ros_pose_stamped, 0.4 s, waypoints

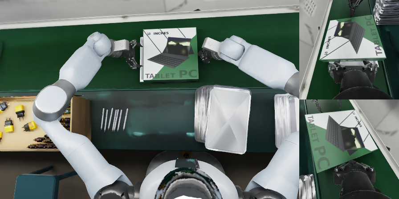R 629 -67 69, 32 38 -86, 92 -35 19, 0. L 621 214 82, 18 -46 -87, -98 -2 -20, 98. Camera 135 5 1192, 23 15 -96, 3 -99 -14
right_pose: {position: {x: 0.6287, y: -0.0675, z: 0.0695}, orientation: {x: -0.780, y: -0.569, z: -0.253, w: 0.062}}
right_gripper: {position: 0.0000}
left_pose: {position: {x: 0.6211, y: 0.2139, z: 0.0819}, orientation: {x: 0.672, y: -0.694, z: 0.237, w: 0.097}}
left_gripper: {position: 0.0982}

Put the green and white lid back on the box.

right_pose: {position: {x: 0.6200, y: -0.0325, z: 0.0579}, orientation: {x: -0.769, y: -0.575, z: -0.270, w: 0.074}}
left_pose: {position: {x: 0.6166, y: 0.2274, z: 0.0750}, orientation: {x: 0.666, y: -0.699, z: 0.243, w: 0.089}}
left_gripper: {position: 0.0976}
